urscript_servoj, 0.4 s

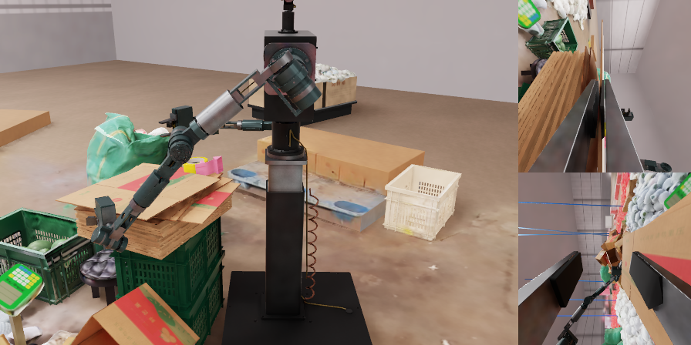R joints -101 67 103 -94 115 61 -2, 562 -321 932, 64 77 -1, -1 0 -100, 51. L joints -140 -87 79 11 -103 70 55, 680 204 785, 52 -85 -3, 0 -3 100, 3. Torso joints 94. Base. Camera 117 1641 1452, 2 -94 -34, -100 -2 0
servoj([-1.7713, 1.1763, 1.8051, -1.6480, 2.0073, 1.0652, -0.0331]) # right
rq_move(93) # right
servoj([-2.4503, -1.5258, 1.3781, 0.1841, -1.7917, 1.2145, 0.9571]) # left
rq_move(245) # left
set_torso([0.094])
set_base([0.000, 0.000, 0.0000])

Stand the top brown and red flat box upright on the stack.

servoj([-1.7735, 1.2101, 1.7879, -1.5696, 2.0254, 1.0868, -0.1409]) # right
rq_move(94) # right
servoj([-2.5421, -1.2499, 0.4196, 0.5449, -0.7968, 0.9986, 0.8950]) # left
rq_move(255) # left
set_torso([0.130])
set_base([0.000, 0.000, -0.0038])
